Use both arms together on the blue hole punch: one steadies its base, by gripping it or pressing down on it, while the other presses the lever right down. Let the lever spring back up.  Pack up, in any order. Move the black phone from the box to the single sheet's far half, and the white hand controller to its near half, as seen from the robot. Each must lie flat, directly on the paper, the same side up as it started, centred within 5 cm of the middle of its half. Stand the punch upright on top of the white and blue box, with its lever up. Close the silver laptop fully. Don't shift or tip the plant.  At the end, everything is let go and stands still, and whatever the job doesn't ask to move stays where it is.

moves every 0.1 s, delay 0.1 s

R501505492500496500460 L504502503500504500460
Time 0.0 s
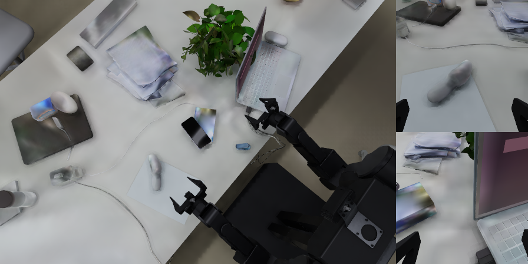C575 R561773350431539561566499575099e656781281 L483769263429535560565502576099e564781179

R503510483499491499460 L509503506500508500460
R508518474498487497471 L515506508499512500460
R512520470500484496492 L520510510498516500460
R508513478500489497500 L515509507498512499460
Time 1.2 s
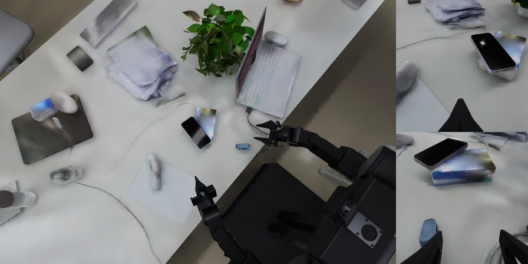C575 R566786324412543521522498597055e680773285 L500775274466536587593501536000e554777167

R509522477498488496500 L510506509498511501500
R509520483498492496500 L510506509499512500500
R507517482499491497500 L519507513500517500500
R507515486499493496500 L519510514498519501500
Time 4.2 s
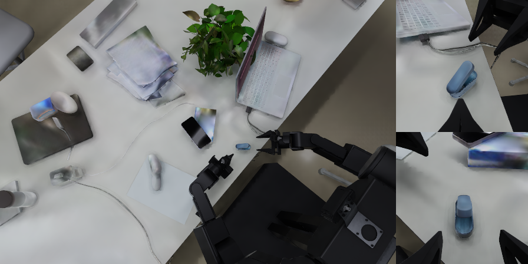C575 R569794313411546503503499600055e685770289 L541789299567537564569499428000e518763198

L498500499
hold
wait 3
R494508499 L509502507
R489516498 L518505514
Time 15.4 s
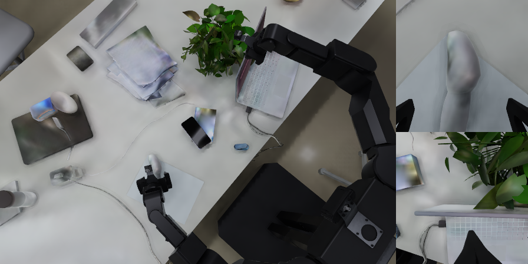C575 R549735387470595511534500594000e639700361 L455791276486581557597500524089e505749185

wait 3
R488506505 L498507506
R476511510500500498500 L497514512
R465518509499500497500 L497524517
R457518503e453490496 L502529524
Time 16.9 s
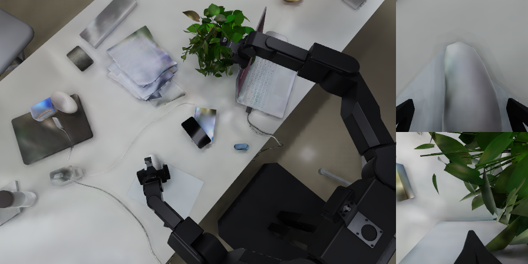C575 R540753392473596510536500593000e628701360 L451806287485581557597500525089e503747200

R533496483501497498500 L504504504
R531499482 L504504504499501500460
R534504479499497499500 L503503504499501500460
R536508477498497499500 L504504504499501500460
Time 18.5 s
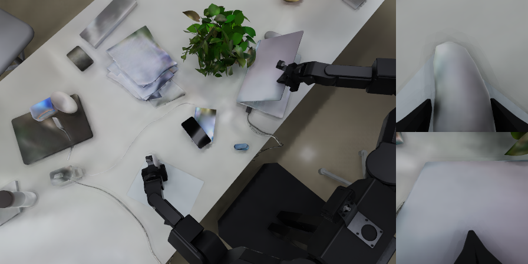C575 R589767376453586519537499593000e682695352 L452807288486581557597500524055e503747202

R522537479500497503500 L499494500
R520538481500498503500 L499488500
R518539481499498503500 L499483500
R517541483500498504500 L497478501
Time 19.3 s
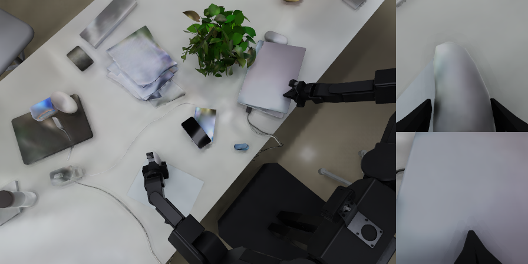C575 R602789370439576524536499593000e685698350 L454801290488582556597499522055e503747201

R501526492e496520500 L493494493
R499519493498499501500 L493494493
R495513495 L493494494
R495514494 L493494494
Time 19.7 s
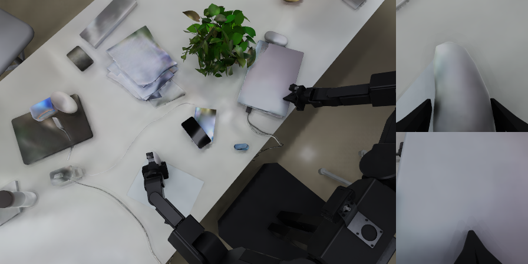C575 R605798369438574524535499594000e684703350 L454800290488582556597499522055e503747201

R495514494 L494495495
R494511494 L497497498
R495512493
R495513493
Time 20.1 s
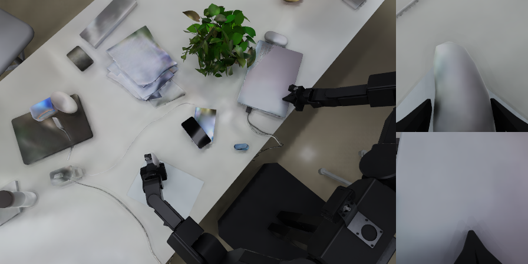C575 R605801370437574524535499594000e683705350 L452798289487581557597500523055e503747199

R495515492
R495513492
R495509492
R495507492
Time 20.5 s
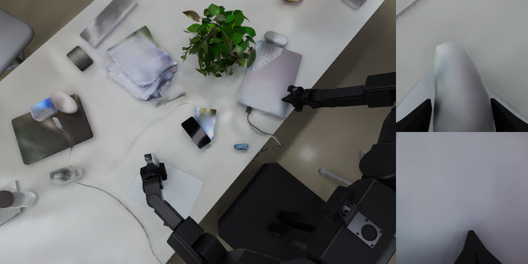C575 R605803370438574525535499594000e682707350 L452798289487581557597500523055e503747199

R495506492
R495506492
R495506492
R495505492
R495505492
R495505492
R495505492
R495504492
R495504492
R495504492
R495504492
R495504492
R495504492
R495490492 L509501490
R494475491 L518502481
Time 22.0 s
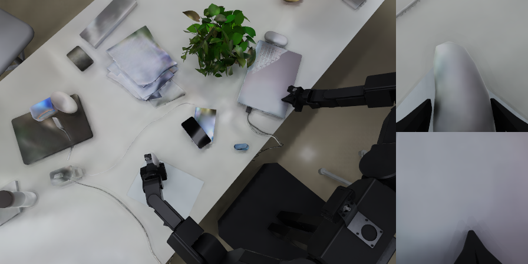C575 R604803370437574525535499594000e682707350 L452798289487581557597500523055e503747199

R487472480499497503540 L526504473
R481474475501496505540 L528503474
R477479471501494504540 L528498477
R482484478500495503525 L518496489
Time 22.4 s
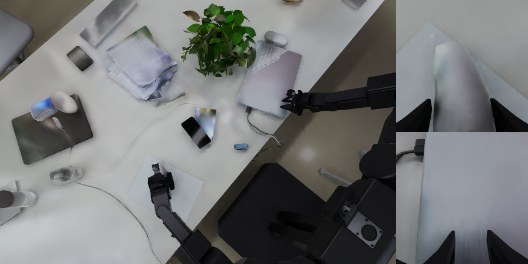C575 R601799362437574522532499595037e683706350 L462800278487582556597499524055e509754186

R480488477500496504512 L517497487
R476491472501495504500 L520499482
R471493459498492504500 L526500475
R478494467497494503500 L520504480
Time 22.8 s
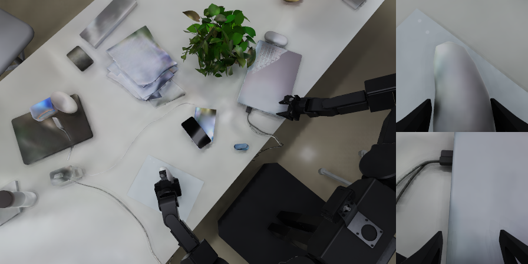C575 R595797354434573520527498596054e682708350 L469800271486581557597500524055e514757176

R481493472499495503500 L517501487
R480494471500495503500 L516499488
R474494460498493504500e492521498 L519502482
R480494467498494503500e495517498 L516506485
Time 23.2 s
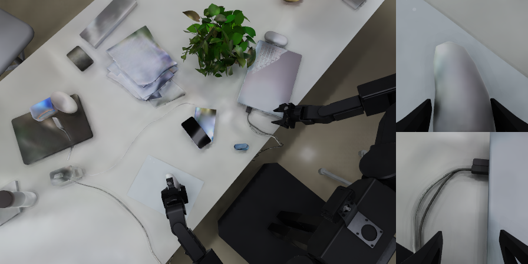C575 R589797344432572516521498598054e678713351 L476801264486581557597500524055e519758168

R481493472498496504500 L508509494
R479491474501495504500 L502510501
R474492463499494504500 L501516500
R480493469498495503500 L502517499
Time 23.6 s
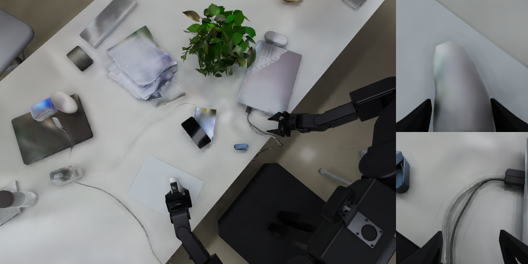C575 R583797335430570513516498599054e676719350 L479803261486580558597500523055e521759164

R482493471498495503500 L503513498
R483493474500495503500 L504508500
R481493469499494503500 L504507501
R483493473498495503500 L504507501
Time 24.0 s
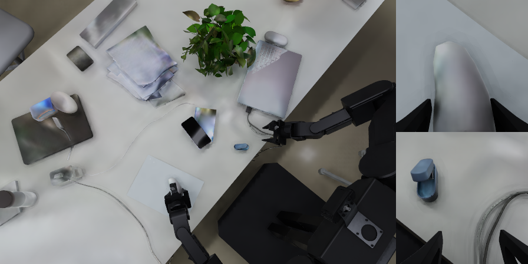C575 R576797323428569507509499600054e670727349 L478805260485581557597500524055e521759164

R488492482499497503500e495511496 L504507501
R490492488500498502500e497509497 L504506502
R491492487 L504504502
R490491489500498503500 L502502501
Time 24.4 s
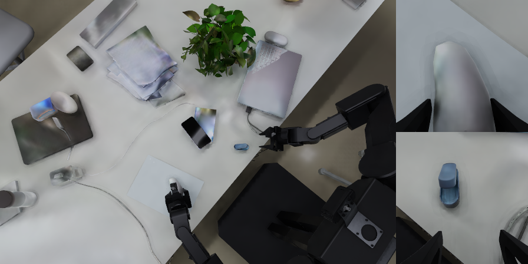C575 R573798317427569504505499600054e667731348 L478806260486581557597500524055e522759165

R491492489499498503500
R493493491
R493493490499498502500
R493493489499497502500
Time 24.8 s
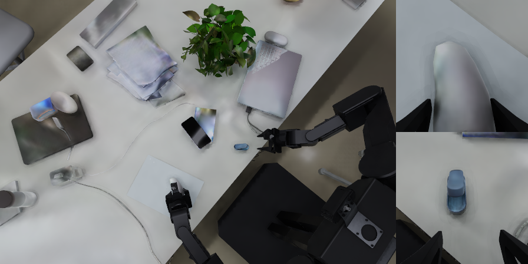C575 R570797314426568504505499600054e665734348 L479807260486581557597500524055e522759165

R495494491
R496493494
R497492496
R497492496
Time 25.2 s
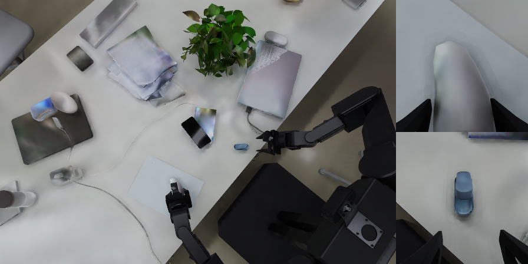C575 R569797312426567502503500600054e664735347 L479807261486581557597500524055e522760165

R497492497
R497493497
R498495498
R499497499
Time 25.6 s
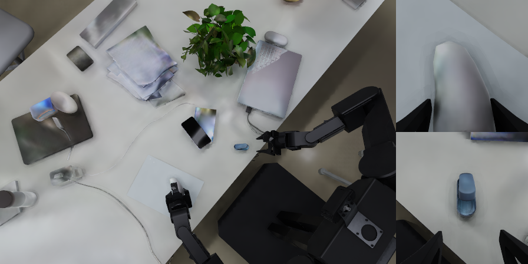C575 R569796311426567502502500600054e664735347 L479807261486581557597500524055e522760165

R499497500
R499498501
hold
hold
R499499502
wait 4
R492507501 L500500500500499500530
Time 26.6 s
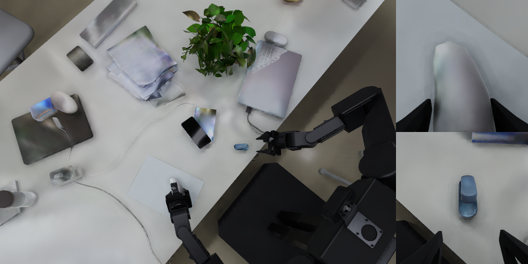C575 R569796311425567501502500600054e663735347 L479807261486581557597500524055e522760165

R485514501 L500500500500499500530
R475523502 L501488498500500500524
R472529504 L501476495500500500505
R481523506 L501475496
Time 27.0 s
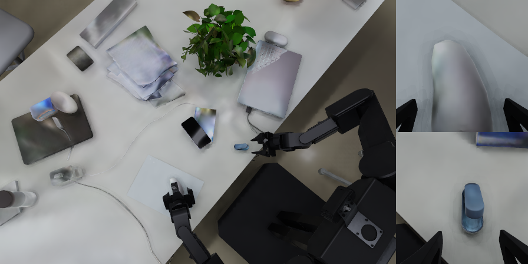C575 R562800310425566500501501600054e659739346 L480805261487582556597499524083e522760165

R489519505 L499472499501498502517
R494517505 L503469502500496501517
R492517503 L507463509502497501510
R492516502 L511469521503497501500
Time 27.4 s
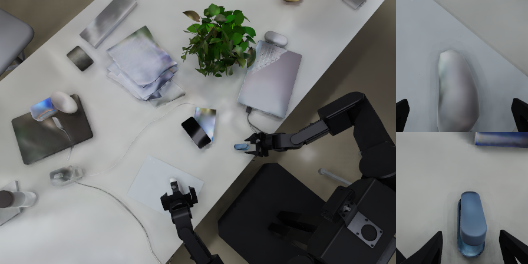C575 R557805311425566501502500600055e653743345 L480795261484582554596500528099e522760165

R493516502 L515477532504495501500
R494516502 L516479538504495502500
R497512502 L518484539503496501500
R499508502 L516489537503496501500
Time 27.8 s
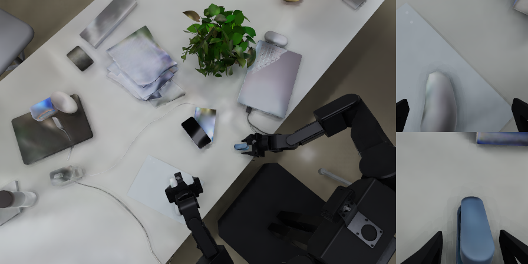C575 R554808311425566501502500600055e650745344 L485789271478581554593500536099e525764173

R501506502 L517491538503496501500
R501505502 L512493523
R501506501500501499460 L511492524502498500500
R501506501500501499460e501504497 L509493527501494501500
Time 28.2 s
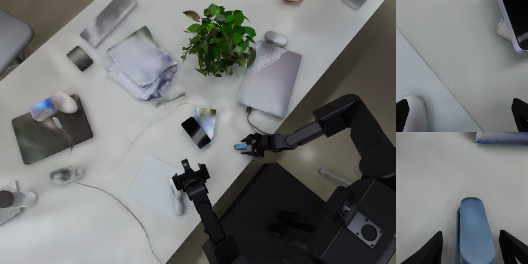C575 R553809311425566501502500600055e650745344 L491787283476580555592500540099e527769184

R501505500500501499472 L517492539503495500500
R501503500500501500486 L514496527
R502503500500501500486 L508500520500497499500
R502503499500500499486 L506500523499494500500
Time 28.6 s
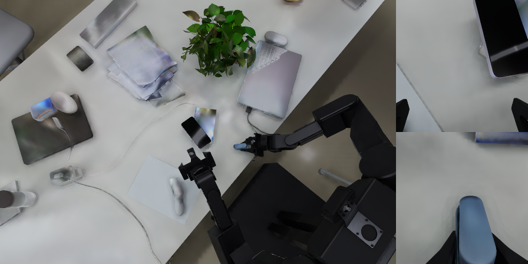C575 R553809312425566502502500600027e650745344 L495785294470578555588500547099e531772196

R502503499 L515496537501495499500
R502503500 L514496527
R502503500 L509499522501497500500
R501502501 L506501523500493501500
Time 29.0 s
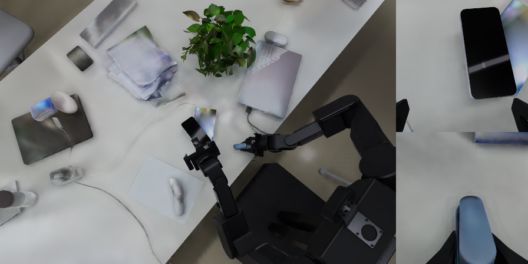C575 R553809312425566502502500600027e650746343 L500784304468577555586499551099e534773206

R501502501 L515498535501494499500
R501502501 L518495537501496499500e506494536
R501502501 L511497528501496500500e500492527
R501502501 L503500516
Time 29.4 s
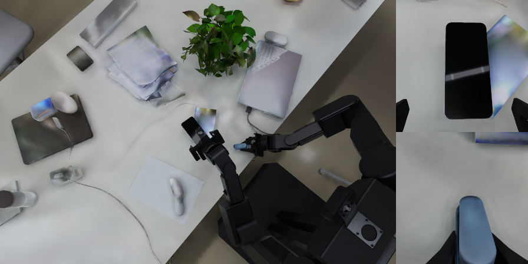C575 R553809312425566502502500600027e650746343 L505783316462577552580499560099e538772218

R501502500 L501502506
R501502501
R501495500 L498499500
R501489501 L498499500
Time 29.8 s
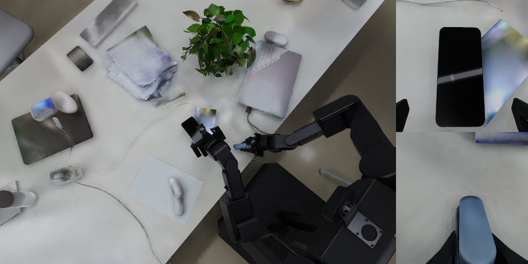C575 R553809312425566502502500600027e650746343 L506784318461577551579500561099e538771221

R501485500 L498499501
R499485499 L498498501e490495500
R498482500 L499499500e488494499
R498480501 L498500499
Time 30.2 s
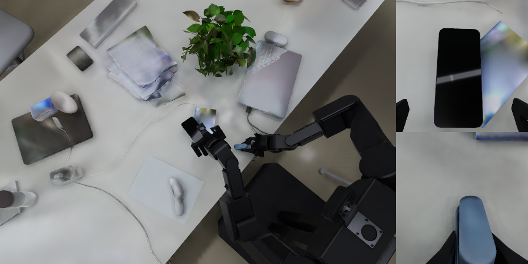C575 R554809311427568502503500600027e650746343 L506783320461577551579499561099e537770222

R498478501500499503490 L495502495
R498478502500500503490 L498501497
R497477503501500503490 L499501498
R496477502501499504490
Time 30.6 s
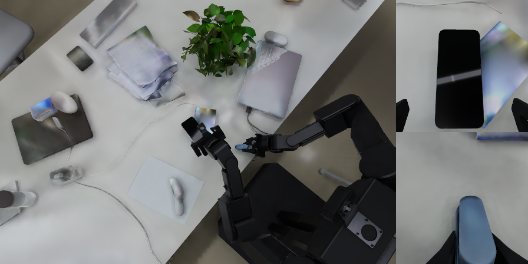C575 R555808310427569502503501600027e651745344 L506783319461577551580500561099e536769222

R494478503501499504490 Le492496499
R495481504501499503490 Le493496500
R495482505501499504490 L499498501
R496483504501499504490 L500498502
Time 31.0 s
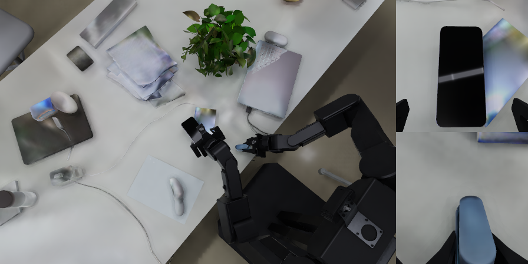C575 R555806310428569502503501600027e651745344 L505784318461577550579500561099e534769221

R496484504501499503490 L501498501
R496484504501499503490 L501498501
R496487503501500503490
R498493501
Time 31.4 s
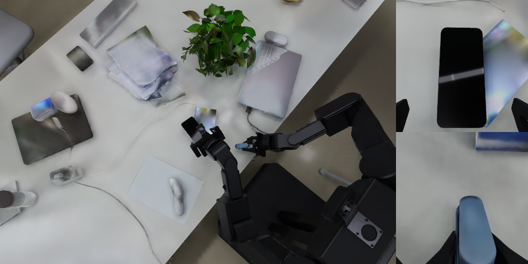C575 R554803311427568502503500600027e651743345 L505784318461577550579500561099e534769221

R499497500
hold
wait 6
L493511508
L487521516
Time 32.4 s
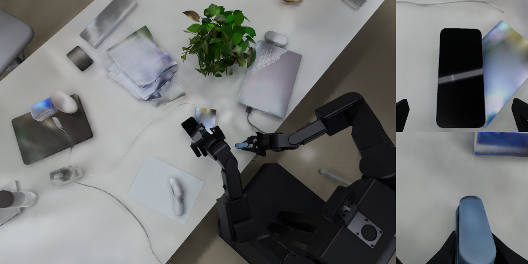C575 R554802311426567502503500600027e651743345 L505783319460576552579500561099e533768221

L484534518497500498500
L487536518497500497500
L491528511497499498500
L495524506497499498500
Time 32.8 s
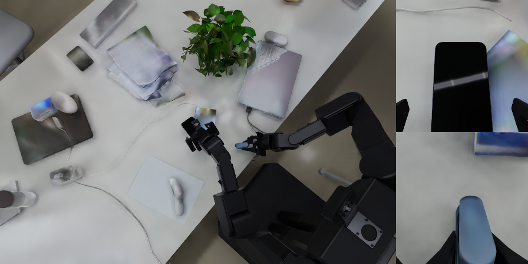C575 R554802311426567502503500600027e651743345 L500791326460575553580500560099e532766225

L497524506e497495507
L500518504e497496505
L499510500
L500505499
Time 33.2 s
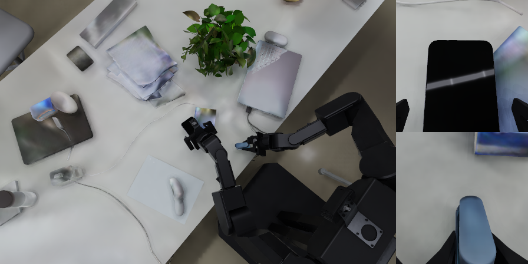C575 R554802311426567502503500600027e651743345 L498797328461576552580500560099e531764228

L500505499
L500505499499499499460
L500505499499499499460
L501503500500500500470
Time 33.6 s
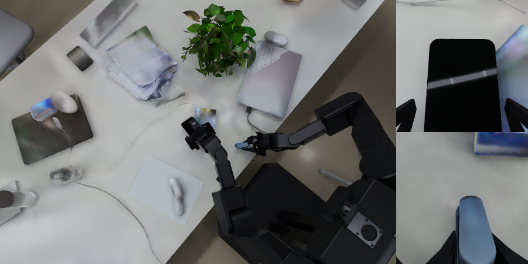C575 R554802311426567502503500600027e651743345 L497798328461577551580500561086e531764228

L501502500500500500486
L501502500500500499486
L501502500500500499486
L501493500
L502485500
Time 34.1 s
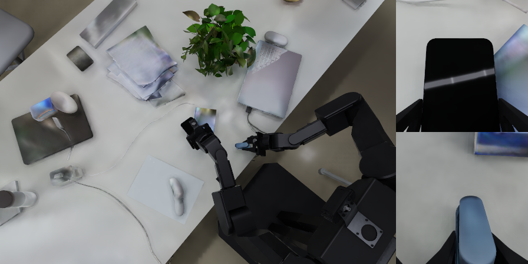C575 R554802311426567502503500600027e651743345 L497798328461577551579500561070e531764228

L501476501
L500469503
L497472504503501503490
L495479505503501503490e491494500
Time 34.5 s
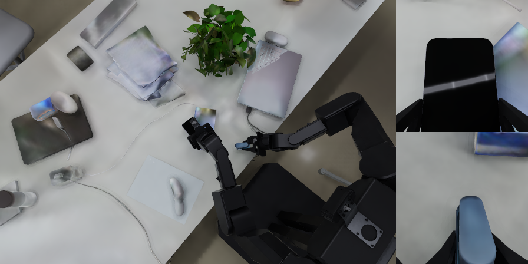C575 R554802311426567502503500600027e651743345 L499794328463579549579499561070e531764229

L496488502502500503490
L495491500
L495492499
L495492499
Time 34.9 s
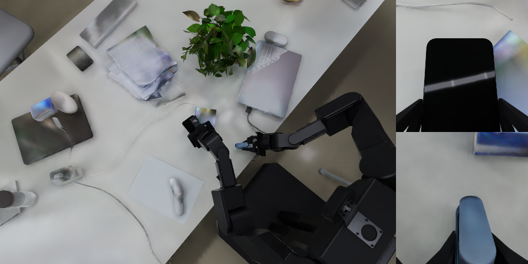C575 R554802311426567502503500600027e651743345 L499792329463579549579500561070e530763229

L496493500
L498495501
L499496501
L499497501
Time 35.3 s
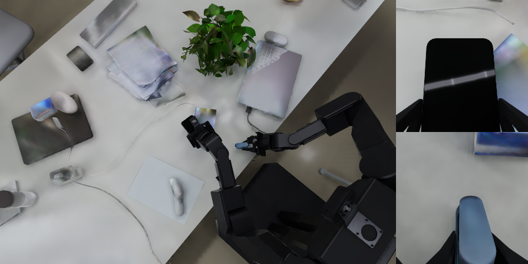C575 R554802311426567502503500600027e651743345 L498791328462577550579500561070e529763229

L499498500
hold
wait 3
L491500491500502500490
L483500482500505500490
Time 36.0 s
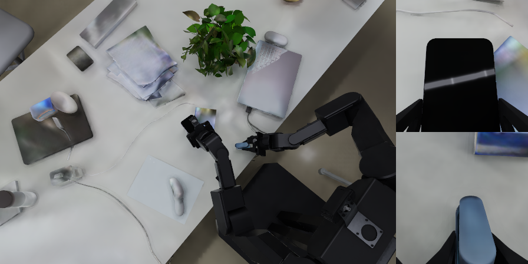C575 R554802311426567502503500600027e651743345 L498790328461577551580500560070e528762227

L474501473500505499490
L471502470500504499490
L474502471500505499490
L486503481
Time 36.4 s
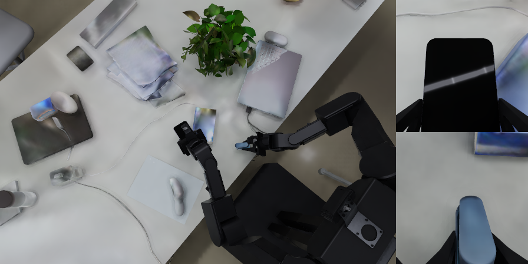C575 R554802311426567502503500600027e651743345 L488789319466577554585501553071e521761218

R496494502 L485503480500502499490
R491488505 L484503479500505498490
R487483507 L476503471500505499490
R491489504 L478505475
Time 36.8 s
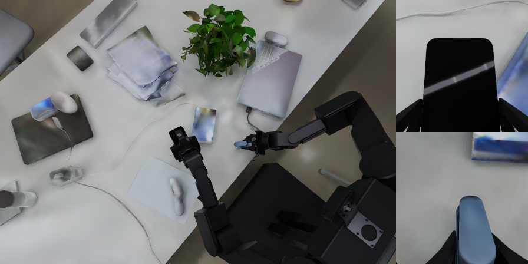C575 R552799313426567503503499600027e650742346 L482788312470577557589501546071e516760210

R485493505 L481505478499502499490
R478494509 L486504480500506497490
R469490518 L475505471500505498490
R476495512 L473503475
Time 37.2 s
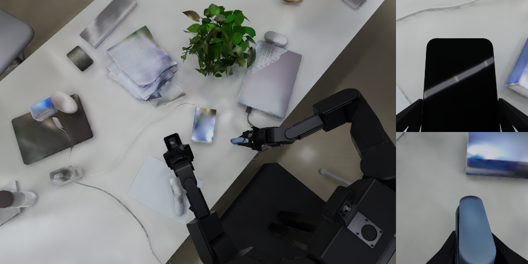C575 R546794317425567502502499600027e647740348 L476788304475576560593500538071e512757202

R477502509 L474504476498500499490
R474507511 L479502480500504498490
R465504518 L471500473500504499490
R475502514e484506497 L472503475
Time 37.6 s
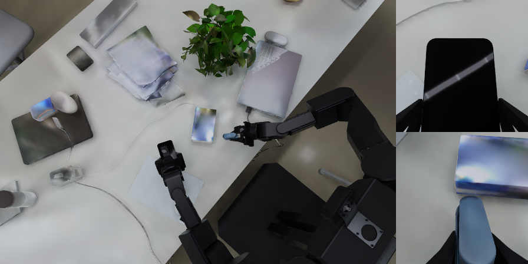C575 R537793321425566502501499600027e641739348 L468788296479576561595500531071e508753194

R478504514e485506496 L474505475499500499490
R474506514 L479505478500505498490
R468508515 L471504472500504498490
R475502512 L473504475
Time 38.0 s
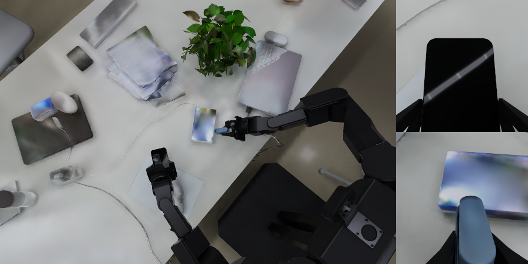C575 R528793327425566502501499600027e635739348 L460788288484576563597501524071e504748189

R476502514 L477516477498500499490
R474506514 L484524481500506498490
R466504517 L478528476498505498490
R476502511 L479522477497499498490
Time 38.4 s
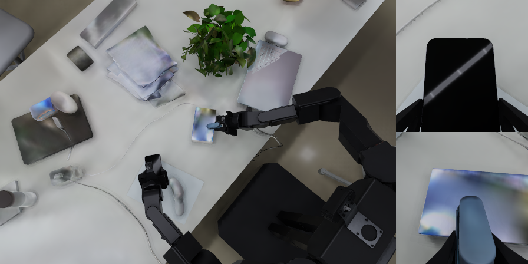C575 R519792332425567502501499600027e627738348 L453792281489575565599501516071e500743187

R482506511 L483522480497498498490
R484510509 L491522489499502499490
R480508508e481505492 L491523490
R481505505e483505492 L493522491499500497490
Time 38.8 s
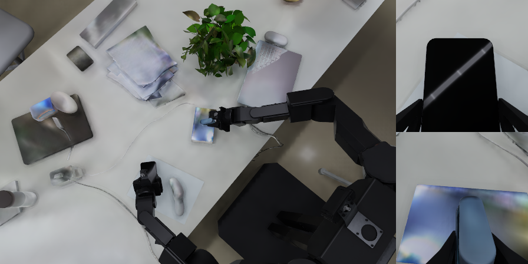C575 R512793337425566502502499600027e621737347 L446799275489576564599502514071e498739188

R488506503 L499516497499501497490
R495511502 L501513501
R496511499 L503512503
R495512497 L504512504
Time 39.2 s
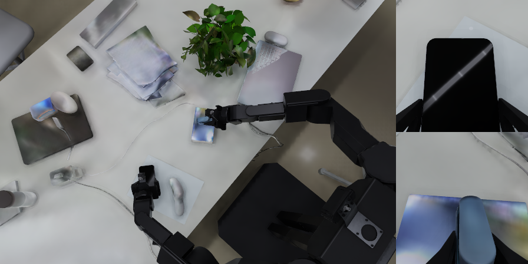C575 R509794339425566503503499600027e618738346 L444804272491577563599501513071e497737191

R496513494 L504513503
R497514494 L503512502
R498516495 L502511503
R498514494 L503510503
